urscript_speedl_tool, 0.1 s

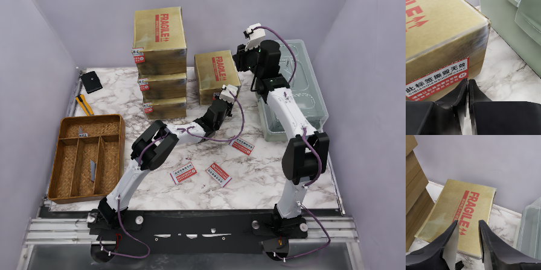R 136 689 690, -41 18 89, 91 -2 42, 25. L 122 900 637, 43 14 89, 90 1 -43, 0. Camera 982, 1 89 46, 100 -1 0

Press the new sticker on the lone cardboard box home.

speedl(in_tool([0.000, 0.000, 0.000, 0.00, 0.00, 0.00]), a=5) # right
rq_move(175) # right
speedl(in_tool([0.012, -0.026, 0.048, 0.00, 0.00, 0.00]), a=5) # left
rq_move(255) # left
